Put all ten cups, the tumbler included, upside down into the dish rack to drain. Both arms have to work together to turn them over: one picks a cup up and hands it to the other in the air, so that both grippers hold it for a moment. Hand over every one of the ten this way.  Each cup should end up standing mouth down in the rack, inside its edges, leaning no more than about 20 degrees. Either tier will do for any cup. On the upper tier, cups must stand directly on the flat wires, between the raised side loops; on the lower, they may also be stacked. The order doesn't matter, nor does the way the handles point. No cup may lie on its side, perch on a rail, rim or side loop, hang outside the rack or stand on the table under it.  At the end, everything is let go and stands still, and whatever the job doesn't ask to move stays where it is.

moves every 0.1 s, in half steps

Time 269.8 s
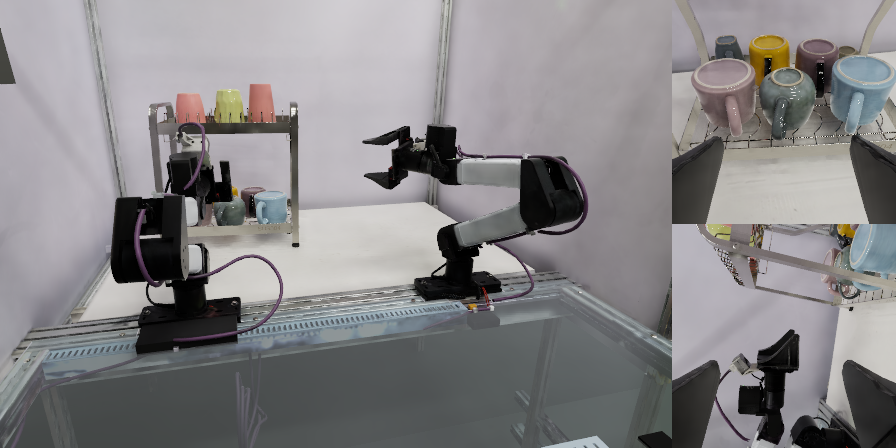C517 R522542533422494563509598520089 L420557521495488599600499505089

hold
hold
hold
hold
hold
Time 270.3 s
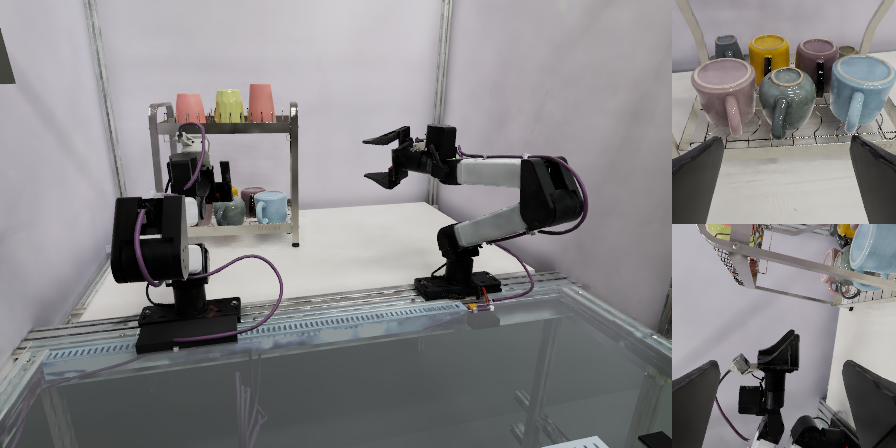C517 R522542533422494563509598520089 L420557521495488599600499505089

hold
hold
hold
hold
hold
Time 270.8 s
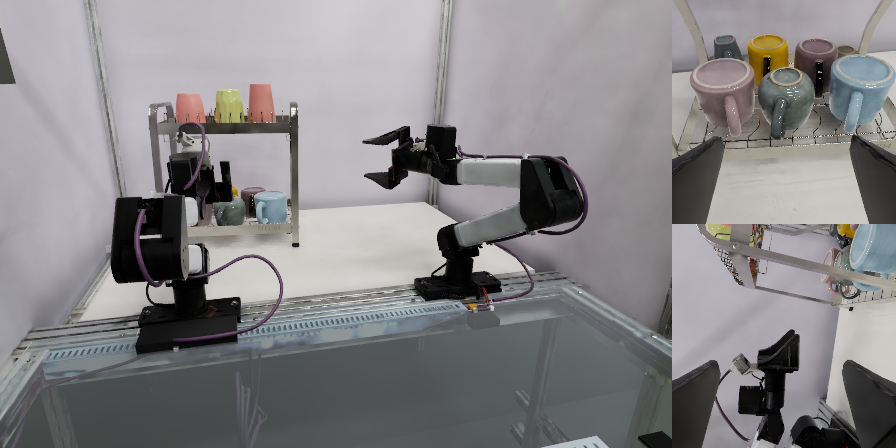C517 R522542533422494563509598520089 L420557521496488599600499504089

done
